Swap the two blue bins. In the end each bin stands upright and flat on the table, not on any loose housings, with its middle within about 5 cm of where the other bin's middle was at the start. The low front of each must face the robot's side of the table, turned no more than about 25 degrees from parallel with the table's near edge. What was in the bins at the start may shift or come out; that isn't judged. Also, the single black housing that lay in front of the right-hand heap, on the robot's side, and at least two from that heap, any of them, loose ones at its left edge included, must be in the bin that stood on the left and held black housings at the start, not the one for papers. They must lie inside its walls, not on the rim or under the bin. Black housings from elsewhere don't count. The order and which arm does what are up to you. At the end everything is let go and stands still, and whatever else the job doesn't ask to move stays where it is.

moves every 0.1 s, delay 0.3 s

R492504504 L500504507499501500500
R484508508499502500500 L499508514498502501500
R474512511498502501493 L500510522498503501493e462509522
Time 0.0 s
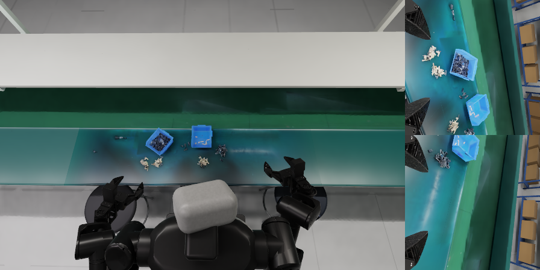C565 R580762339478559578596500527092e567753221 L412762314521557579596504471093e417724183

R468512514499501501493 L500511526497503501493e458509528
R467513515499501501490 L500513526496504501490
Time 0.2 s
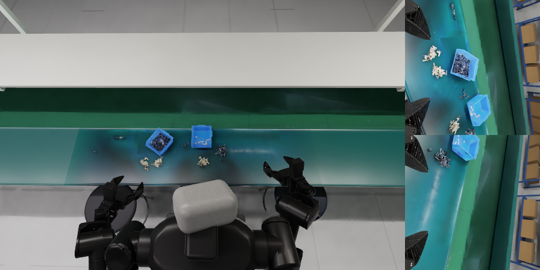C565 R579763340480559578597500525092e566753221 L411763315522559578596504471093e415725185

R467514514498502501492e492504510 L500512528497504501493
R468513514498502501491e492503511 L500513528497504501492
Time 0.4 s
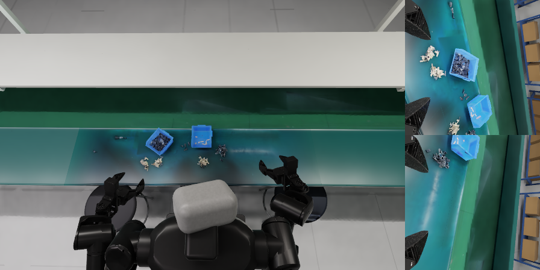C565 R576765341481560578597500524092e565754222 L412764319522559577595504470092e410727188

R468512514499501501494 L501513527497504501494
R468513514499502501492 L500513527497504501492
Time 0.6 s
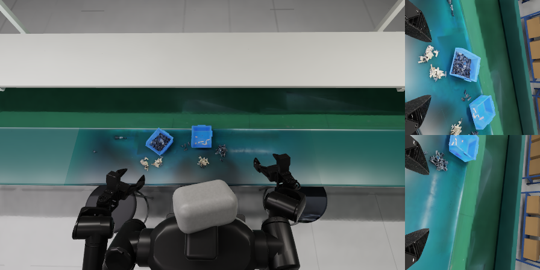C565 R568769345483561577598501521085e562755225 L411768325524563574594504467085e401730197

R467514514498502501494 L500513527497504500494
R467513514498502501491e486503513 L500513527497504501492
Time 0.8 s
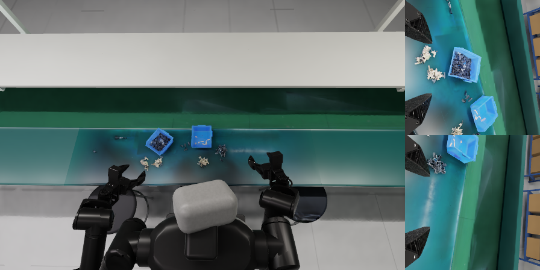C565 R563771348484562577598501520080e560756227 L411771330525565572593504464080e396732204

R468513515499502501493e490502512 L500514527496503501494
R469513514498501501491 L500514527496503501492
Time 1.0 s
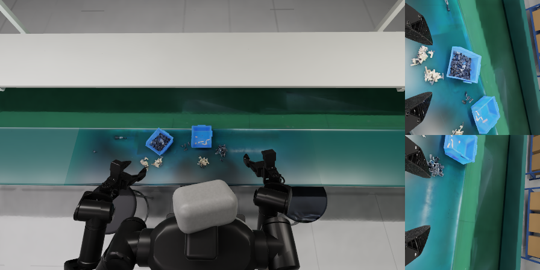C565 R557774351485563577598501518076e556757230 L412773335527566570592503462076e392734211

R469514513498502501494 L500513527497504501494
R469512515499502501492 L499513527497504501492
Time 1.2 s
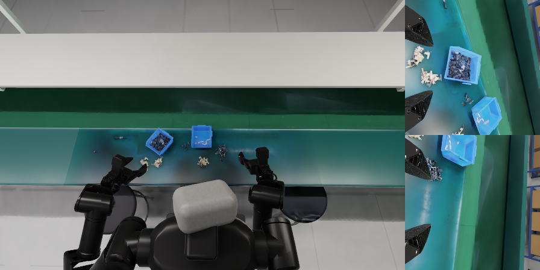C565 R552777354487564576599502515072e553757232 L412776341528568568591503459072e388735219

R470513514498502500494 L499514526496504501494
R470513514498502500492 L499513526496503501492
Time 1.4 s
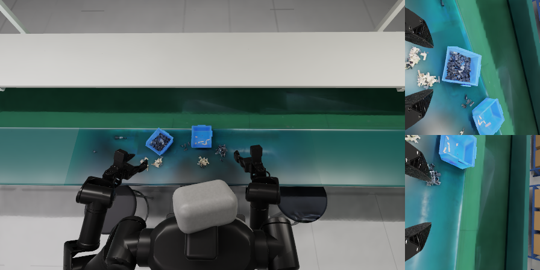C565 R546780357488565575599503514067e552757235 L412779346529570565590503457068e386735226

R469512514499502501494 L499513527496503501494
R470514514499502501491 L500514527496504501491
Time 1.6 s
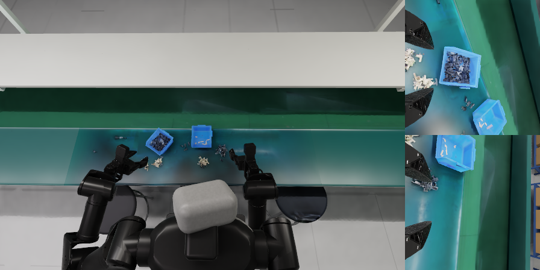C565 R540783360489566575599503511064e551758237 L412782351530572563589502455064e383734233

R470514514498502500493 L499514527497504501494
R469514514498502500491 L499514526497503501492
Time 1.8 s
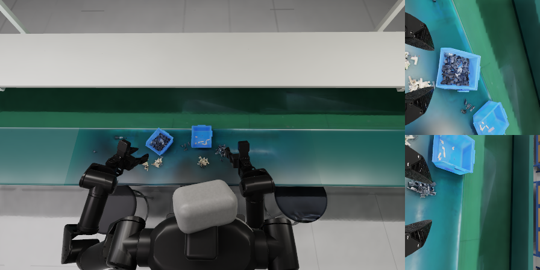C565 R535786363491566574599503510060e551758241 L412785356531574560588501453060e382734240

R469512515498502501494 L499514526496503501494
R470514513498502501492 L500513527496504501492
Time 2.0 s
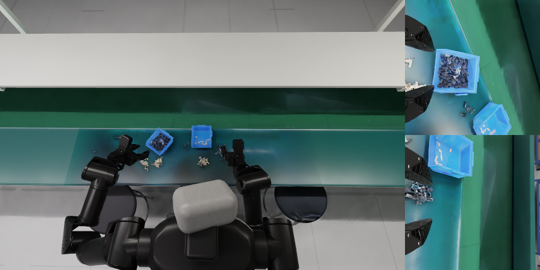C565 R529789366492567574600504507055e551758244 L412787362532575557587501450055e381733247

R472513514499502500494 L499512526497503502494
R481509508 L499508515498502501500
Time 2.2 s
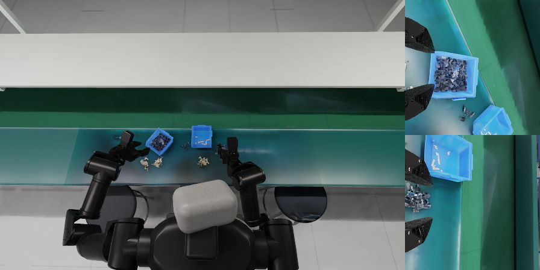C565 R523792369494568573600504505051e550758248 L412790367533577555586500449051e381732253

R483506507499500500494 L501507513498502500494
R484506508499501500495e502497515 L499508514498502501495
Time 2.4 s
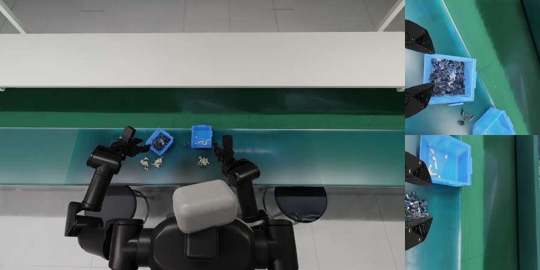C565 R518794372495569572600504503047e550757251 L412793372533579552585500447047e382731260

R482506507e502497515 L500507514498502501500
R488506506499500500500 L501506511
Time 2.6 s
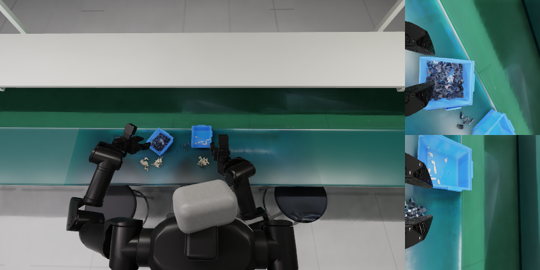C565 R515796374495569572600504502044e550757254 L412794375534580550584499445044e383731264

R490504505499501500495 L500504509
R491502504 L500503507499501500500
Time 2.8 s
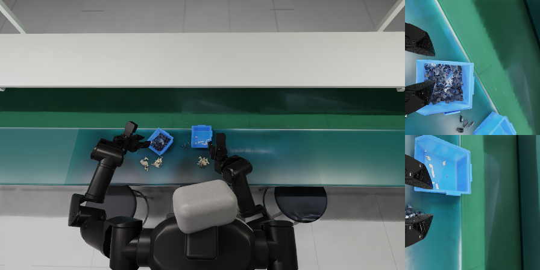C565 R511798376495570571600505502041e550756257 L412796378534580549583499444041e384730268

R491502503e508498510 L500503506
R493502503e512497511 L501502505
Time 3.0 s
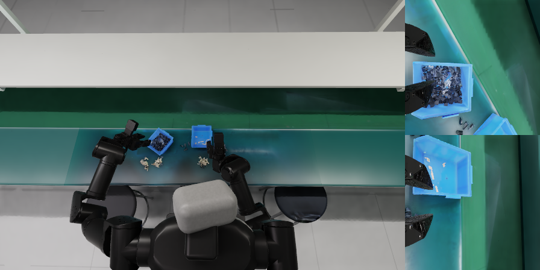C565 R510799376496570571600505502041e550756258 L412797379534581548583499444041e385730270

R497502503 L501503504499501500500
R495502503 L500502504
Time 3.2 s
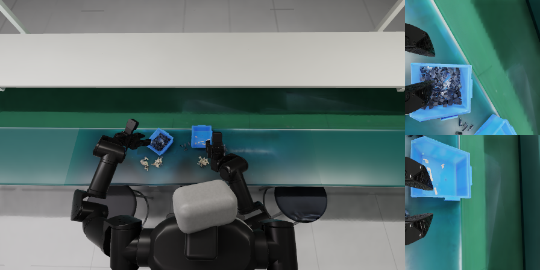C565 R508799378496571571600505500037e550755260 L412798381534581547582499443041e385730272

R495502502500501500500 L500502504
R495501502e510497511 L501502503
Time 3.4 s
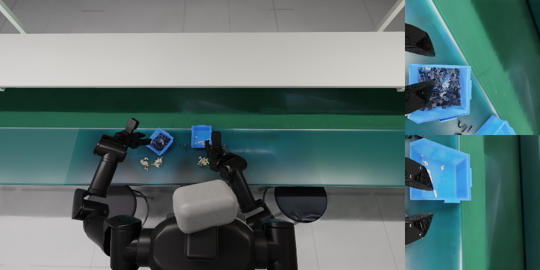C565 R507800378496571571600505500037e552755262 L412798382534582547582499443041e386730273

R496500501e512497511 L501501502
R501500502
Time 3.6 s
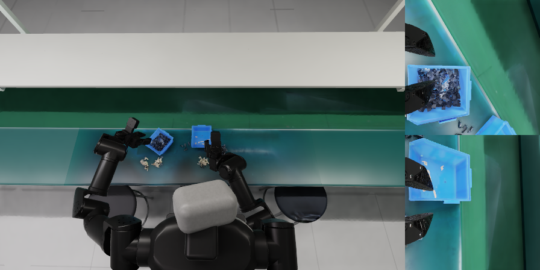C565 R506801379497571571600505500037e552755263 L412799383534582546582499442041e386730274

hold
hold
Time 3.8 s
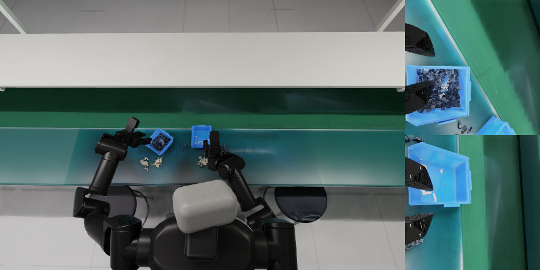C565 R505801379497571570600506499037e553754264 L412799383534582546582499442041e387730274

hold
hold
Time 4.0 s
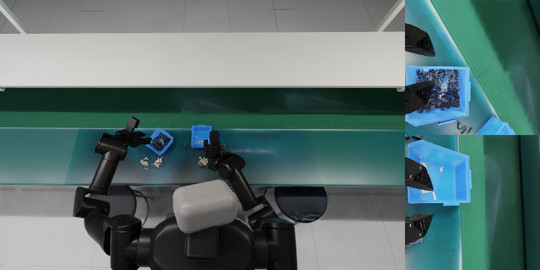C565 R505801379497571571600505500037e554754265 L412799383534582546582499442041e387730275

R499509505 L502510503
R498518509 L503519507
R499522511 L506525507
R498521512e506493518 L506525508
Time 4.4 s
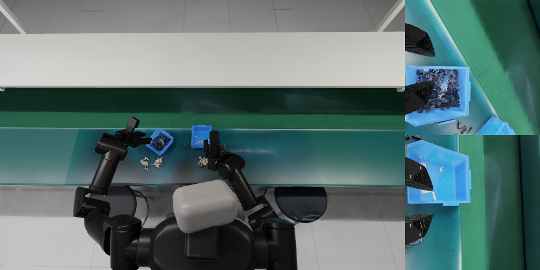C565 R505801379497571571600505500037e554754265 L412799383534582546582499442041e387730275

R498519513e508492520 L507523508
R502519513 L506521507
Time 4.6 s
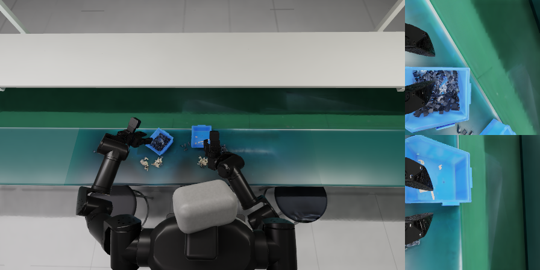C565 R505805382497571571600505499037e554753267 L413804385534582547582499442041e389731276

R500511507500499499464 L504512504499500500460
R500503502500500500464 L501504501499500500460
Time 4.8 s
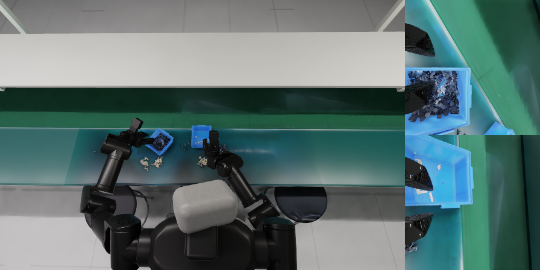C565 R504809384496571571600506499037e555752270 L414808387534582547582499442041e392732278

R498499500500500500473 L500499501500500500471
R498499500500500500492 L499500500500500500491
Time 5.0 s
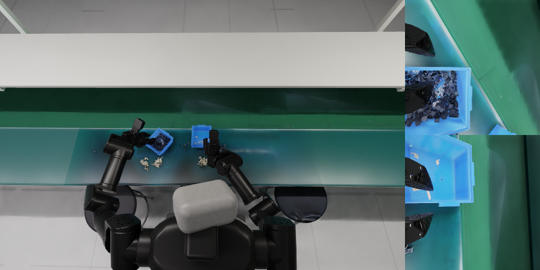C565 R505813386497571571600505500032e556751273 L415812388534582546582499442035e394733280

hold
hold
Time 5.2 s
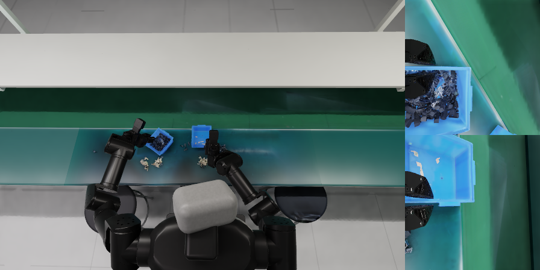C565 R505813386497571571600505500007e555751273 L416812389534582546582498442007e395733280

hold
R500490500 L500491500
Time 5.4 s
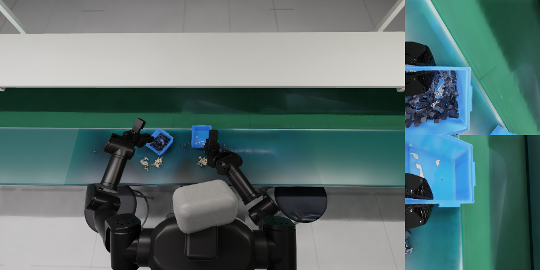C565 R505813387497571571600505500005e555751273 L416812389534582546581498442005e395733280

R500481500 L500481500
R500474502e513495508 L500474501
R502474503e515494511 L500473502
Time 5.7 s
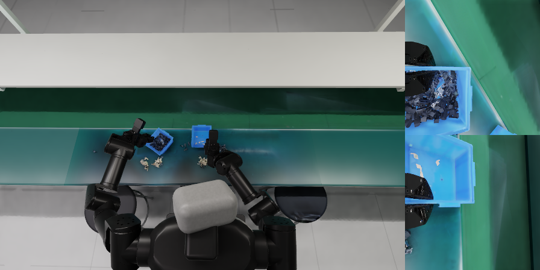C565 R505813386497571570600504500005e555751273 L416812388534582546582498442005e395733280

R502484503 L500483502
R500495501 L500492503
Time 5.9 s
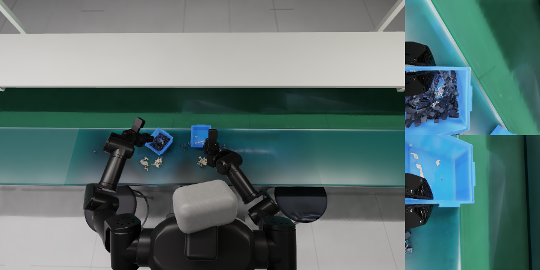C565 R504809386497571570600505500005e556751274 L416809388534583545582498442005e394732280

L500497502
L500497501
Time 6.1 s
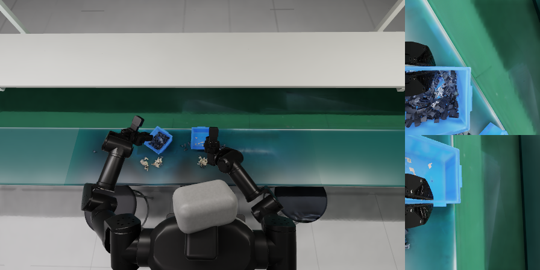C565 R504804387497571570600505499002e559750275 L415805388534582545582498442005e392731280

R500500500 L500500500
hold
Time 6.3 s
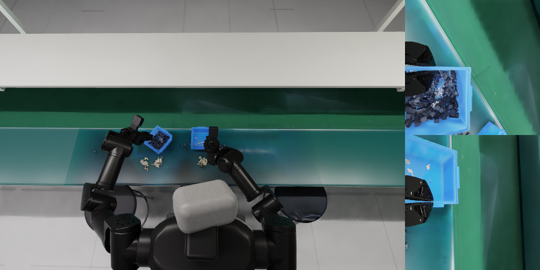C565 R504803387497571571600505500000e559749276 L416804388534582545582498442005e392731280

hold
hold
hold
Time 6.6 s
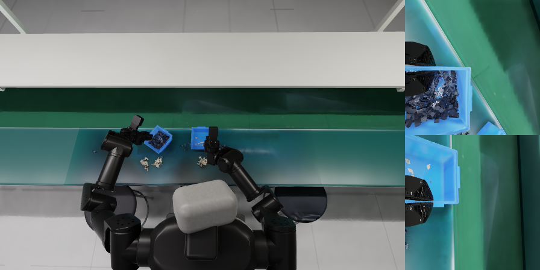C565 R504803387497571571600505500000e559749276 L416804388534582546581498442005e392731280

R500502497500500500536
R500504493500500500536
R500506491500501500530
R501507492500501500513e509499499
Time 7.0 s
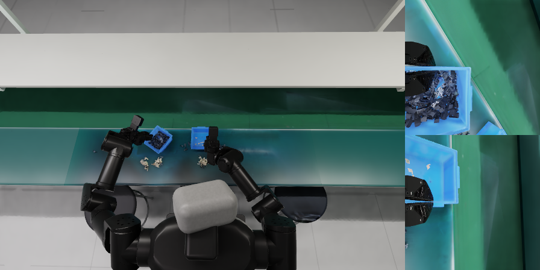C565 R504803387497571571600505500003e559749276 L416804388534582546581498442005e392731280

R500512495e510498502
R502516498
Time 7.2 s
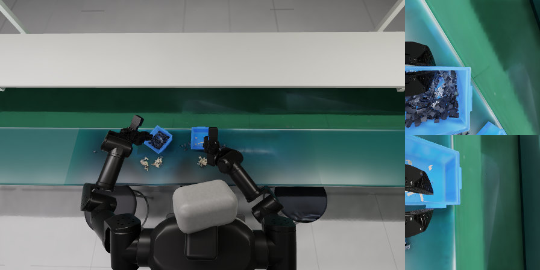C565 R504804386497571571600505500023e559750275 L416804388534582546581498442005e392731280

R501519499
R501520500
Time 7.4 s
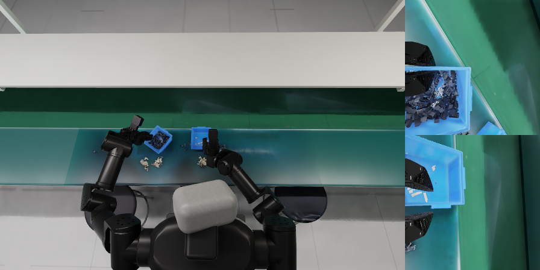C565 R504806384497571571600505498035e561750274 L416804388534582546581498442005e392731280

R500513498499500500465
R499505498500500500465e503499502
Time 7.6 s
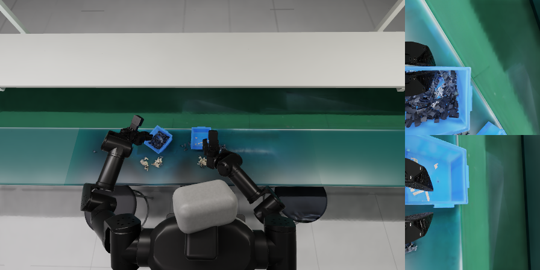C565 R504809384497571571600505499035e561750275 L416804388534582546581498442005e392731280

R499500500500500501474
R501500500500500500492
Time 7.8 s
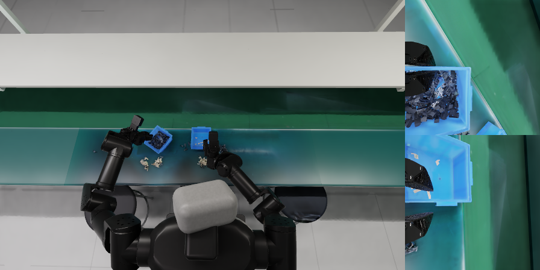C565 R505812384498571571600505499031e561750275 L416804388534582546581498442005e392731280

hold
hold
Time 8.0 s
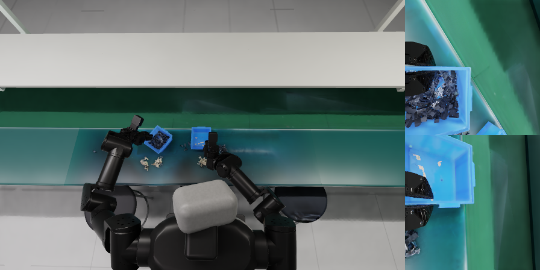C565 R504813383497571571600505499007e561749275 L416804388534582546581498442005e392731280

hold
R501491500
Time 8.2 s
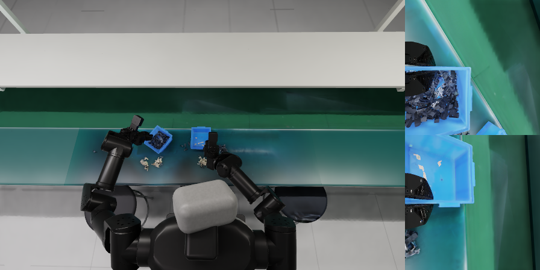C565 R504813384497571571600505499005e561749275 L416804388534582546581498442005e392731280

R501481500
R499474502
R499473503
R499483503
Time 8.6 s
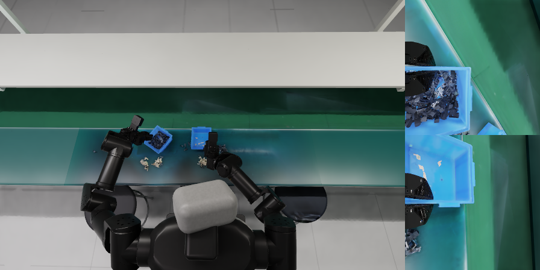C565 R504811383498571570600505499005e562749275 L416804388534582546581498442005e392731280

R500492503e504497505
R500498501e504497504
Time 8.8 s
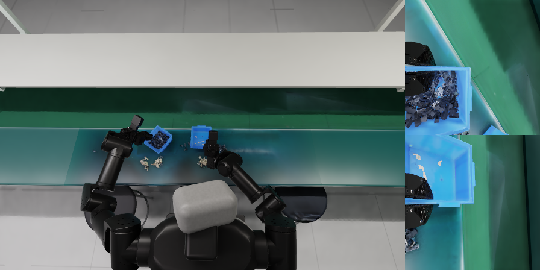C565 R504807383498571570600505499005e563749276 L416804388534582546581498442005e392731280

R500498502
R499499501
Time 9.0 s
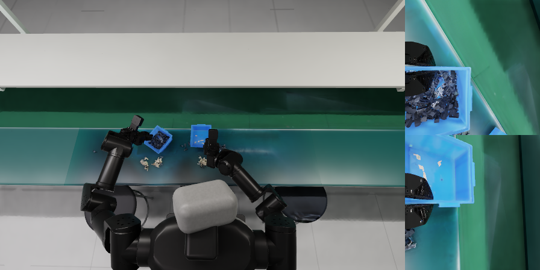C565 R504804383497571570600505499005e563749276 L416804388534582546581498442005e392731280

hold
hold
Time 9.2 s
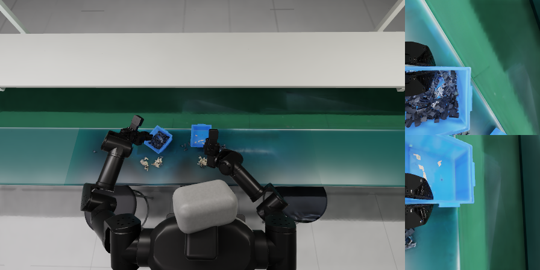C565 R504804383497571570600505499005e564748277 L416804388534582546581498442005e392731280

hold
hold
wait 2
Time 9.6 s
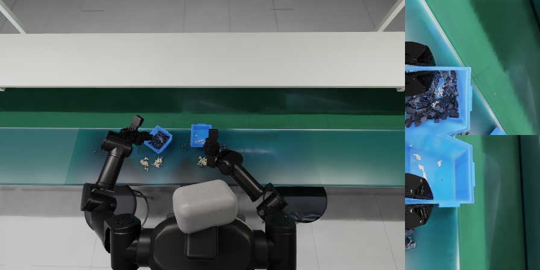C565 R504804383497571571600505498005e564748277 L416804388534582546581498442005e392731280

R501500490 L509500503500497500497
R502499480 L518500506499495500497
R502501469 L533498509500494499497
R502501465 L536496512501492499497
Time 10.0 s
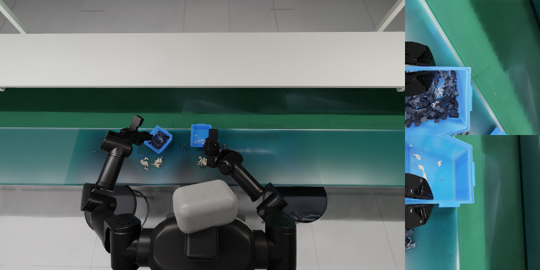C565 R504804384497571571600505499005e564748277 L416804388534582546581498442005e392731280

R502502463 L538495513501492499497
R502501463 L537498511500492499497
